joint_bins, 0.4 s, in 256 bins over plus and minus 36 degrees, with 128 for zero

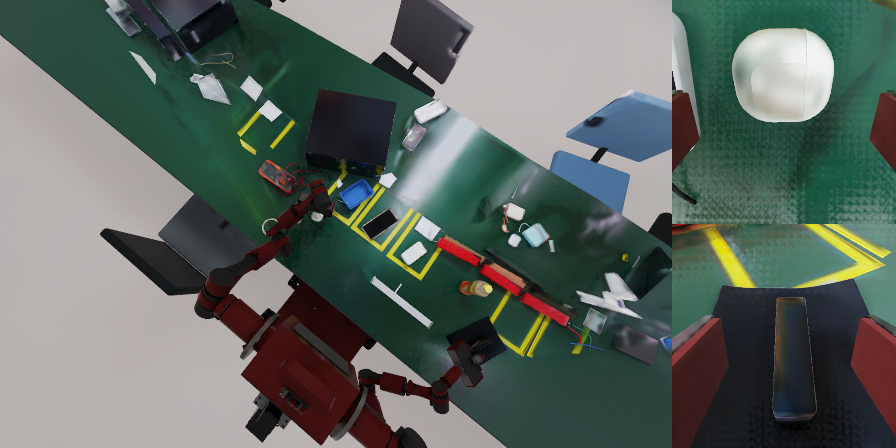R joints 103 -105 -43 -123 8 66 -30, 448 -565 85, 78 -38 -49, -44 -90 0, 56. L joints -125 -91 108 -95 -23 136 -50, 485 366 60, -17 -6 -98, 34 -94 0, 80. Camera 288 94 1472, 15 12 -98, 62 -79 0

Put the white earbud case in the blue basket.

128 128 128 128 128 128 128 152 131 128 129 130 132 124 126 222
